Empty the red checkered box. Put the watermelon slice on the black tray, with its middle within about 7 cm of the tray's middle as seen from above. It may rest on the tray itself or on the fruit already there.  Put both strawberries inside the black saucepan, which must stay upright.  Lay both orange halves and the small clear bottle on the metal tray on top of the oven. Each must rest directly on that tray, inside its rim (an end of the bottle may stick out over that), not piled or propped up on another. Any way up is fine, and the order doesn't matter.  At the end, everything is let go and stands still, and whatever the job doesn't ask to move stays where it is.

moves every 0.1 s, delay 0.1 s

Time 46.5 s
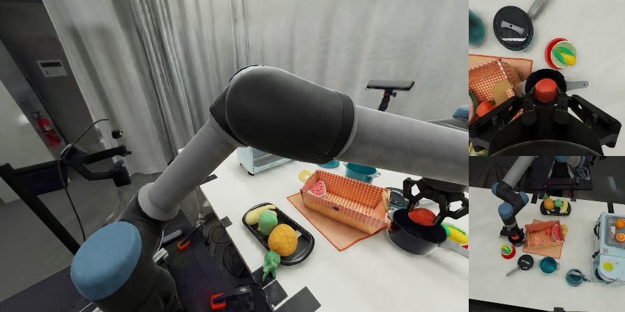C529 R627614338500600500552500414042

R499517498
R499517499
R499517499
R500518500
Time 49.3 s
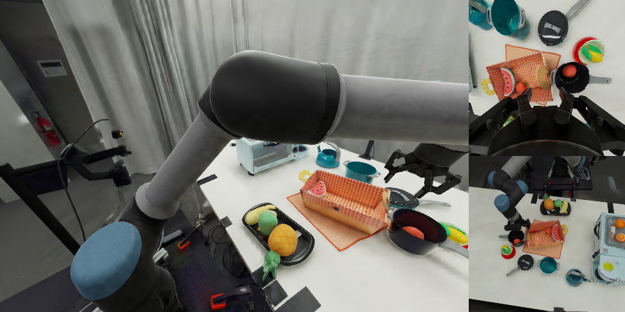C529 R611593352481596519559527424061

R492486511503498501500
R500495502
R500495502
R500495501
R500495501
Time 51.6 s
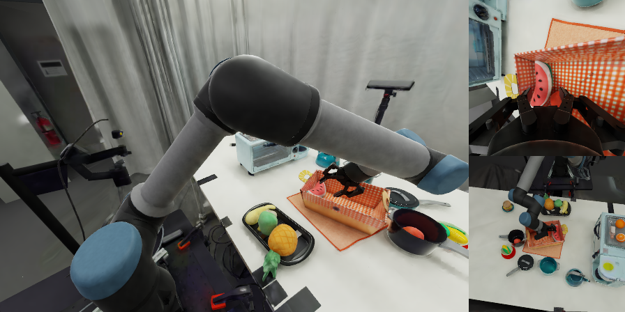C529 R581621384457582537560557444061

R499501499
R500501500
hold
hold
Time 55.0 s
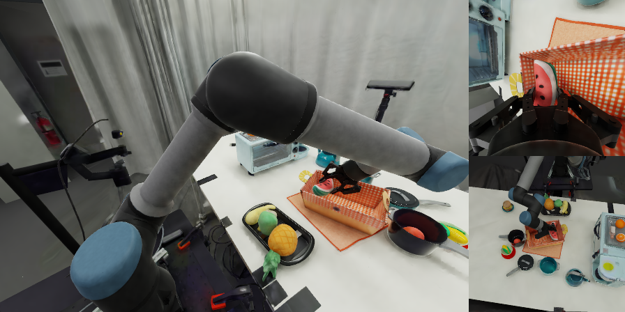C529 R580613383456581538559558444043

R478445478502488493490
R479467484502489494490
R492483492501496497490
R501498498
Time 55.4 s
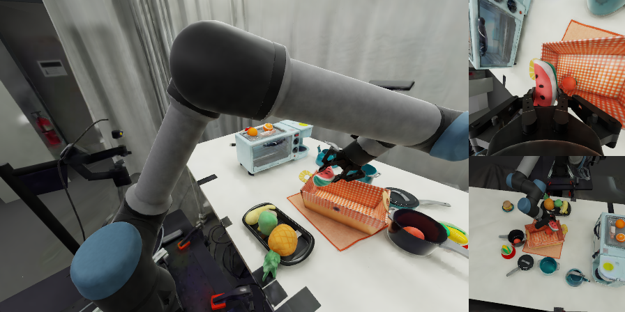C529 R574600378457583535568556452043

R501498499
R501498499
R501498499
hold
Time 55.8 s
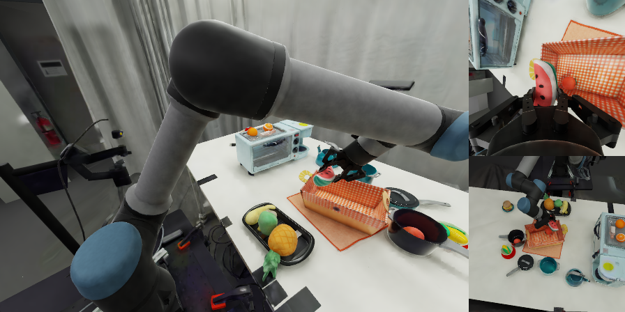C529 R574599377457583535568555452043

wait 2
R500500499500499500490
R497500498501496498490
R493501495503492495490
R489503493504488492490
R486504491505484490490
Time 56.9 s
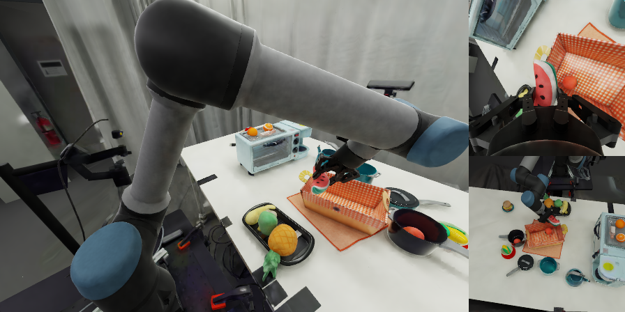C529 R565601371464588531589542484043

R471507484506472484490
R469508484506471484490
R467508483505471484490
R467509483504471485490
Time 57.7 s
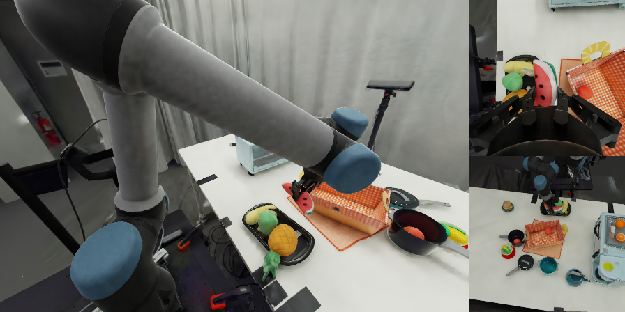C529 R543607359480595522584505553042

R476508489501480491490
R480507491500484492490
R485506493500488494490
R490504496500493497490
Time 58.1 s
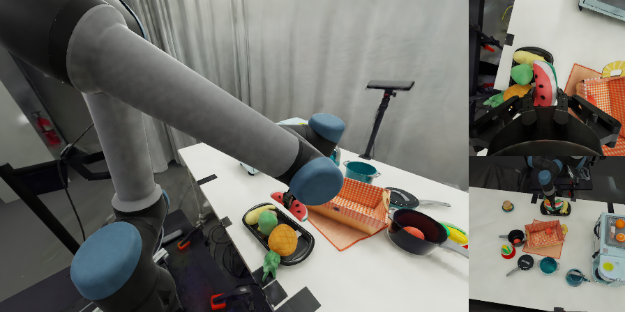C529 R535610356485597520571497570042

R496502498500496499490
hold
hold
hold
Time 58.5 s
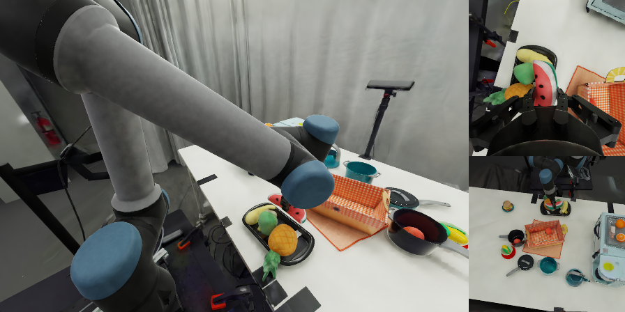C529 R534610355486597519569496572042

hold
R499506500
R499511501
R499516501
R499517501
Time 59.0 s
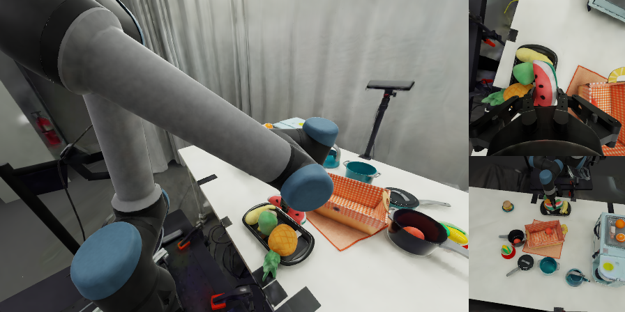C529 R534613355486597519569496572042

R498517500
R498517500
R498517500
R499517500
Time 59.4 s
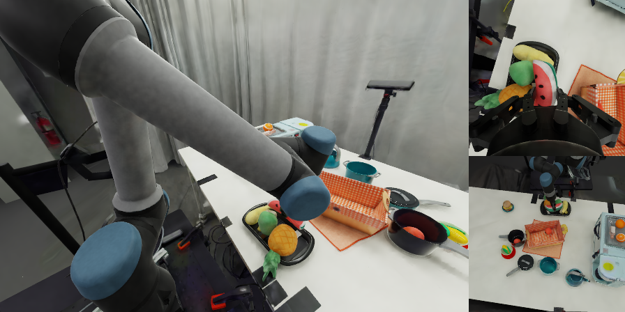C529 R534618355486597519569496572042

R499514500
R499511500
R499508500
R499506500
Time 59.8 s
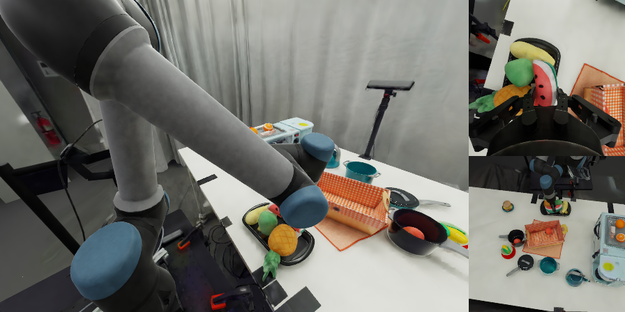C529 R534622355486597519569496572042

R499504500500500501518
R499503500500500501518
R499502500500500501518
R500501500500500500513
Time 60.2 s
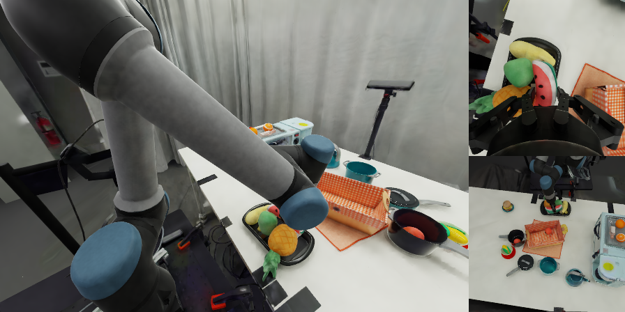C529 R534622355485597519569496572059

R500499500
R501497499
R503479496
R506461493
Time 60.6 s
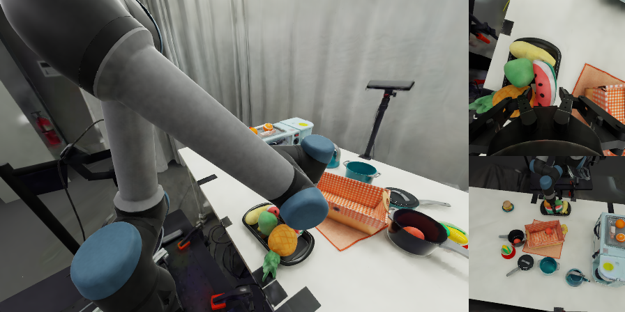C529 R534621355485597519569497572060

R513452496499505500500
R518456501498509499500
R528463510497514499500
R533466514497515499500
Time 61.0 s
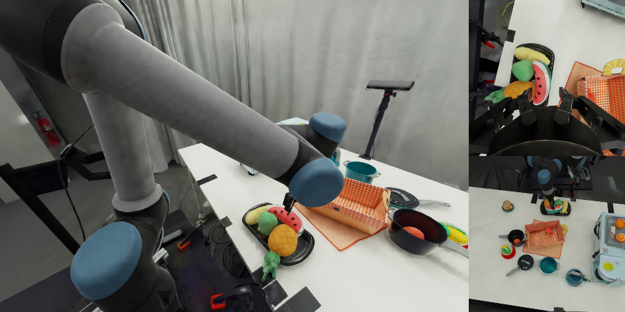C529 R540606355487597518575497566060

R524479511498510500500
R510491505499504500500
hold
hold
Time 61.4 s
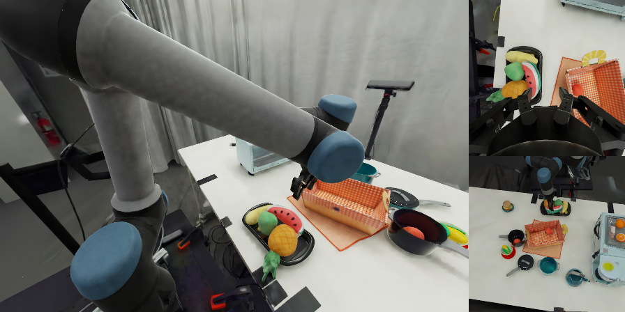C529 R546600358489598518581498559060

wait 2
R501500501500501500500
R504501501499504501500
R509502503498508501500
R514504504496512501500
R518505506495516501500
R522507507495520501500
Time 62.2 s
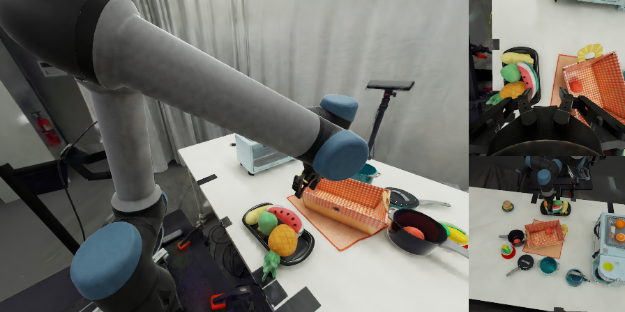C529 R550602359490598515588502548060

R525508509494522501500
R526510510494524501500
R527510511493525501500
R528512512494527500500
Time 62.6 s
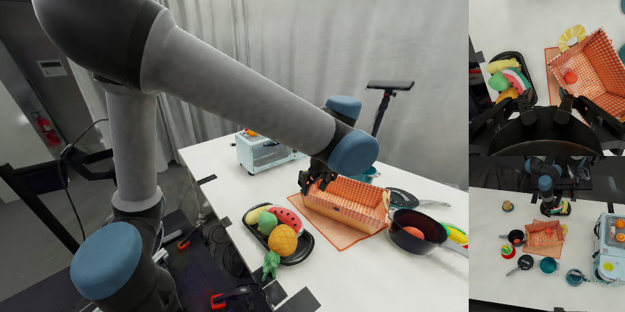C529 R559605363492599510598506520060

R529512513494527499500
R527513513495527498500
R526513513495526498500
R524513513495524498500
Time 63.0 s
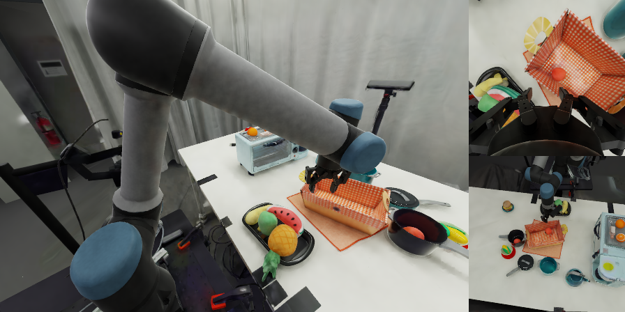C529 R568609368497600505599504486060

R522512513496522499500
R518510512497519498500
R515509510498516498500
R511507507498512498500
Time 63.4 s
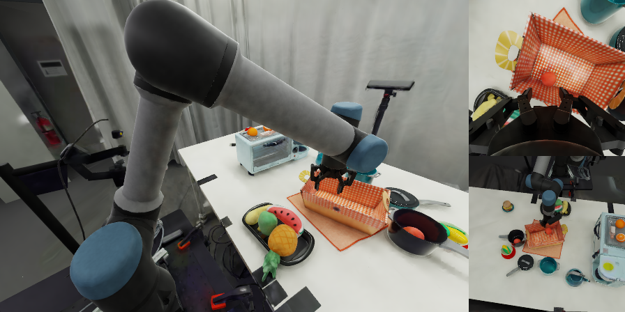C529 R575613372500600501592501462060

R507505504499507499500
R504502502499503500500
R502501501
hold
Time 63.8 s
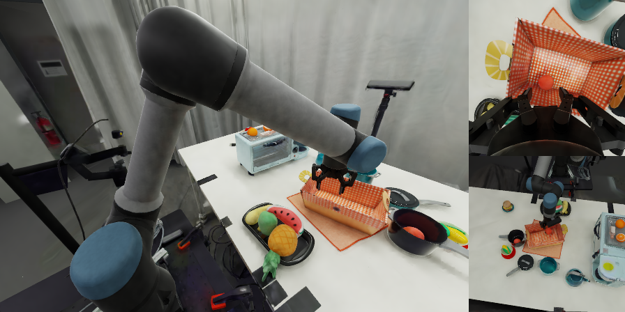C529 R577614373500600500590500456060

hold
hold
R500506500
R500512500
R500516500
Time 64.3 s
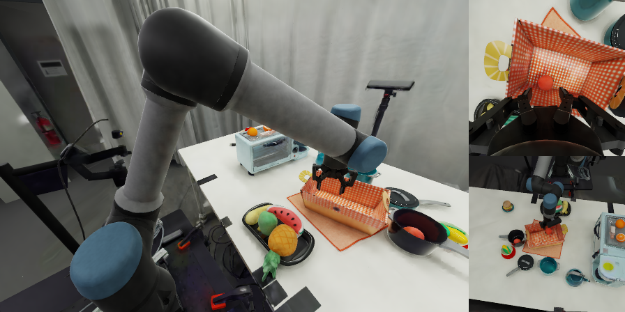C529 R577616373500600500590500456060

R499517500
R499517500
R499517499
R499517499
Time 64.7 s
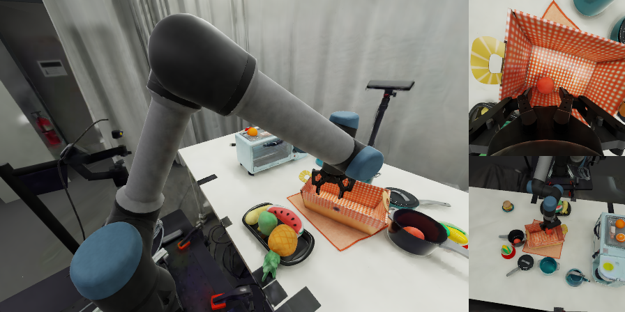C529 R577622373500600500590500456060

R499517499
R499517499
R500517499
R499517499
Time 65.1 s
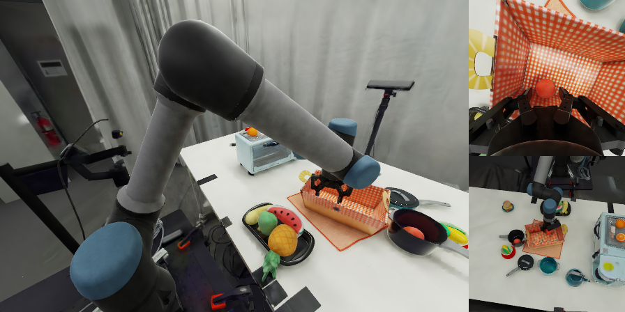C529 R577627373500600500590500456060

R499517499
R499514499
R500511499
R499507499
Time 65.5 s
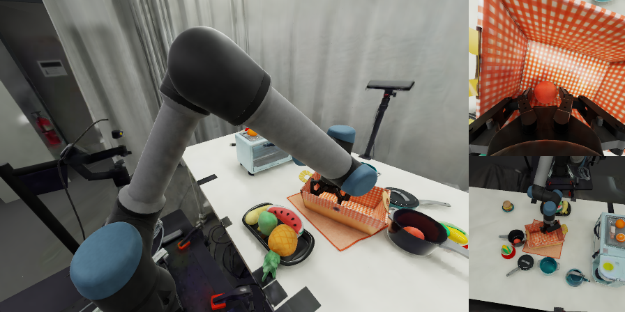C529 R577632373500600500590500456060

R499505499
R499503499500500500460
R500502499500500500460
R499501499500500500460
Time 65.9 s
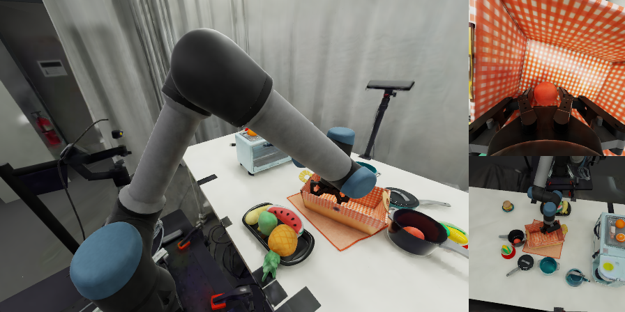C529 R577633373500600500590500456044

R499501499500500500460
R499501499500500500463
R500500500500500500463
R500500500500500500463
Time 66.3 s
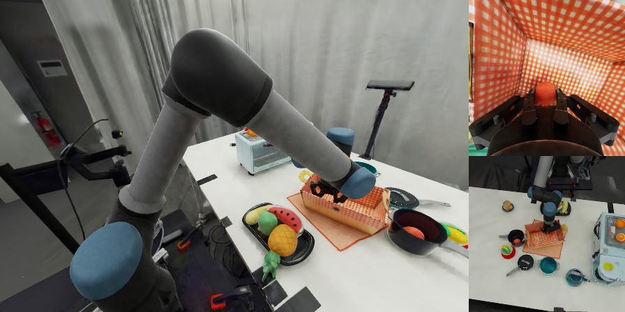C529 R577633373500600500590500456038

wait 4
R500477500
R500454500
R502435498
R504433497
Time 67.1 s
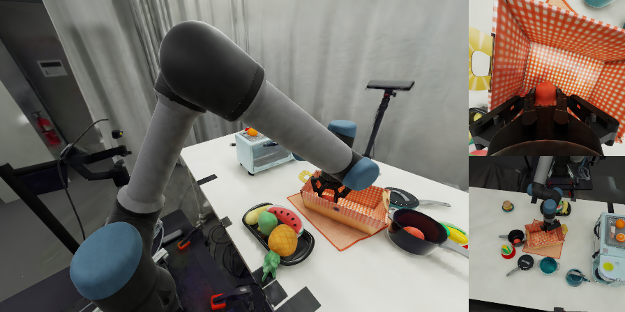C529 R577621373500600500590500456038

R516438488
R526443479
R536452469
R539456466
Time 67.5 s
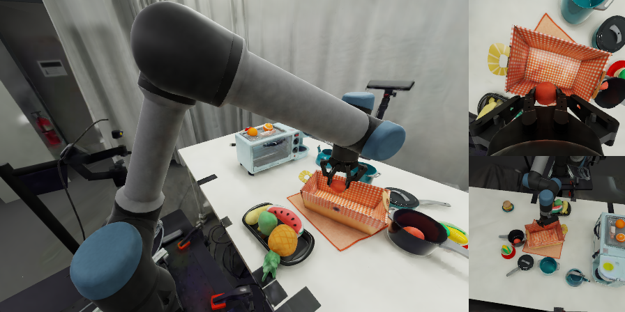C529 R584602367500600500590500456038

R541459464
R541461464
R526475477
R512489490
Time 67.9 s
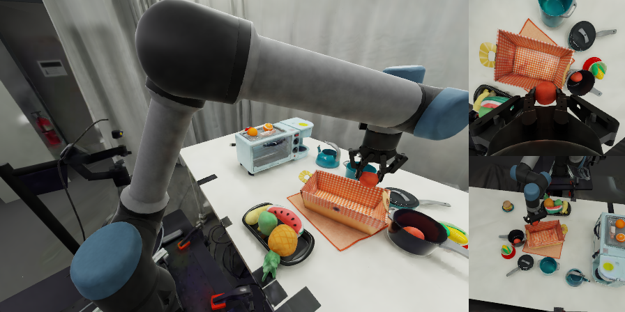C529 R598589355500600500590500456038

hold
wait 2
R517512488
R553541459
R582570431
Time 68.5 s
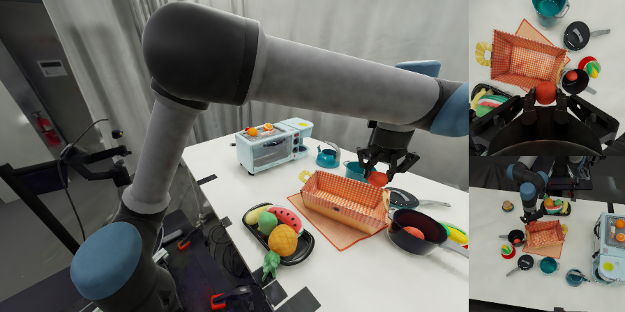C529 R605593351500600500590500456038

R574570431
R538540460
R510511488
hold
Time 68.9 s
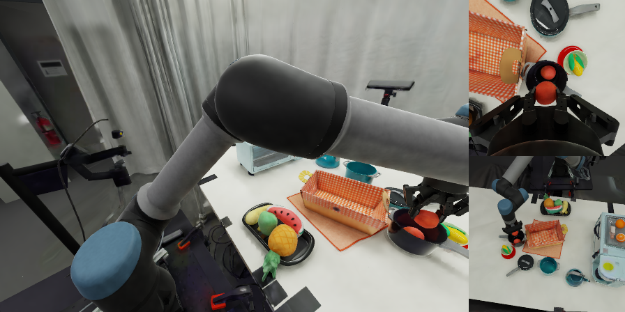C529 R623611334500600500590500456038

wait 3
R500504501
R501510502
R500514502
R500516502
R499516502
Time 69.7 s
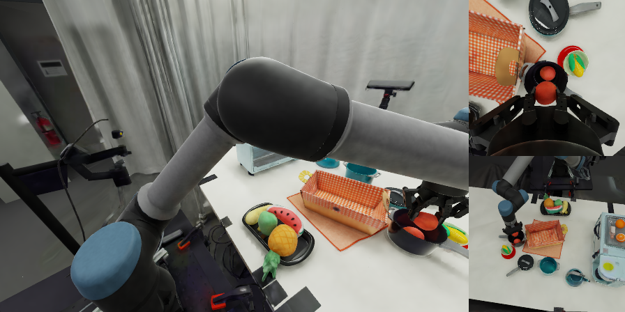C529 R624614334501600500590499456038

R499517502
R499517502
R498518501
R499518501
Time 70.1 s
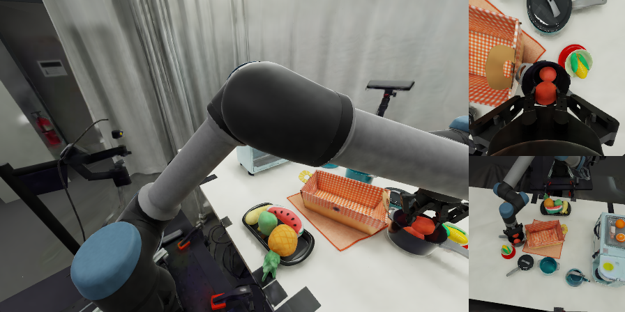C529 R624619334501600500590499456038

R498518502
R499515502
R498512501
R499509501
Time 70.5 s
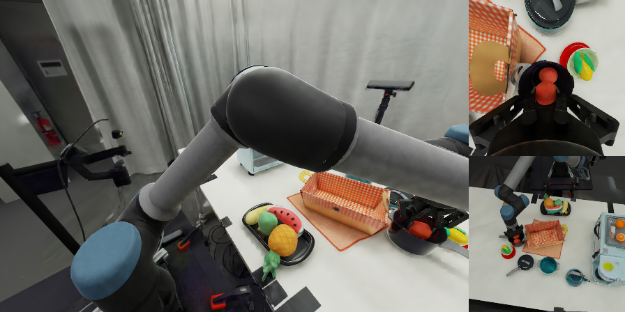C529 R624624334501600500590499456038

R498507501
R499505501500500501515
R499503501500500501515
R499502501500500501515
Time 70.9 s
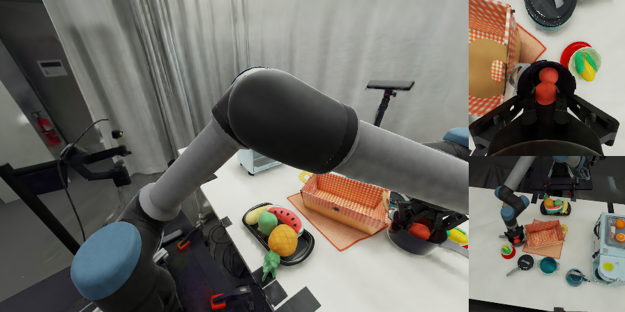C529 R624625334500600500590500456043

R499501501500500500510
R499499501
R499497501
R499479501
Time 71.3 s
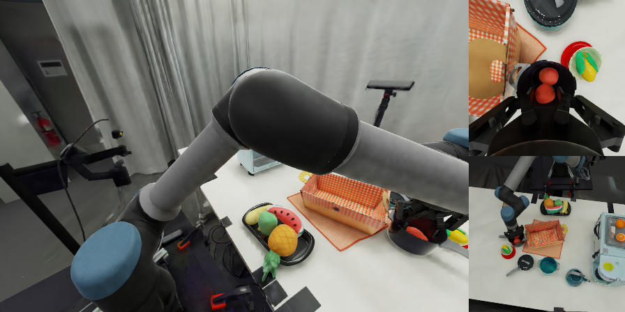C529 R624625334500600500590500456053

R500461501
R500442501
R501436501
R500435501500500499533
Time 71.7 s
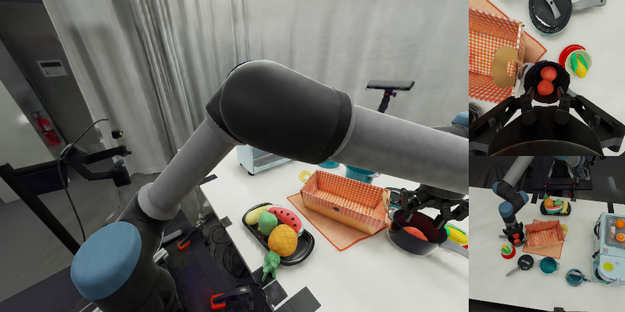C529 R623610334499600500590500456053

R501437501500500499533
R500451500500500499532
R501463500500500500519
R500481501500500500507
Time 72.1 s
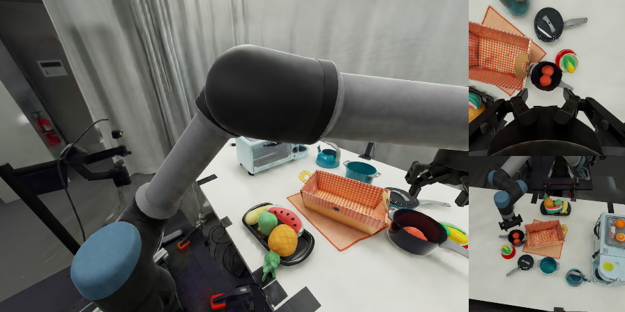C529 R624593334500600500590500456085

R500488501
R500496500
R500496500
R500496500
R500496500
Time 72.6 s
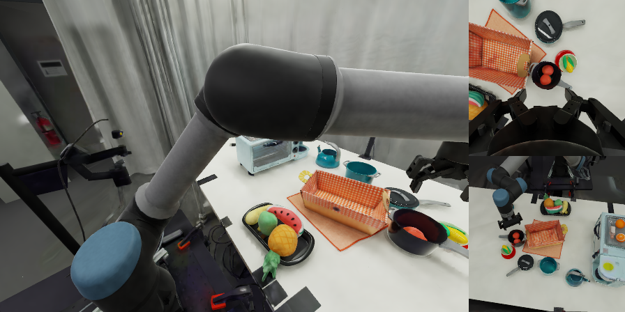C529 R624591335499600500590500456085

R500497500
R500498500
hold
hold
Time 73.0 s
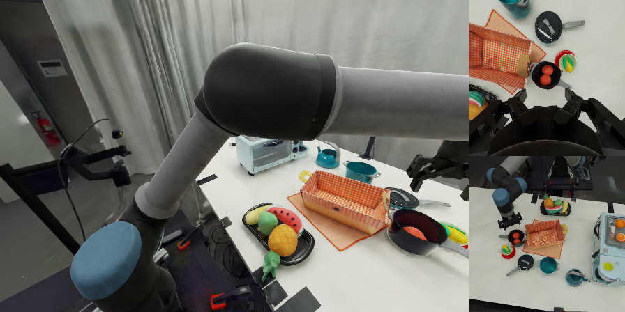C529 R624591335500600500590500456085

hold
hold
hold
hold
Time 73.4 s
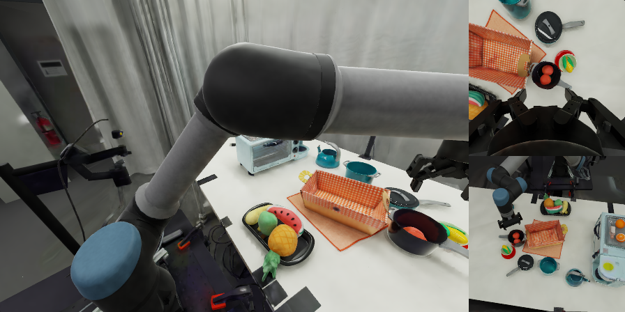C529 R624591335500600500590500456085

hold
hold
hold
hold
